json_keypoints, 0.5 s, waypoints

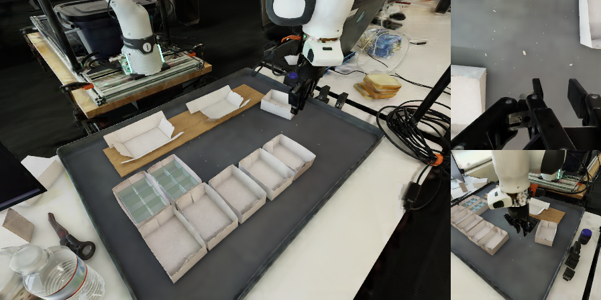R 651 174 80, -3 -1 -100, -9 100 0, 32. Camera 919 -362 469, -52 47 -72, 66 75 1
{"arm": {"points": [654.4, 174.8, 200.1, 653.2, 148.3, 80.3, 648.4, 199.9, 80.1]}}

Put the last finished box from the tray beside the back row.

{"arm": {"points": [537.4, 284.4, 218.8, 544.0, 256.8, 98.7, 530.4, 312.5, 98.9]}}
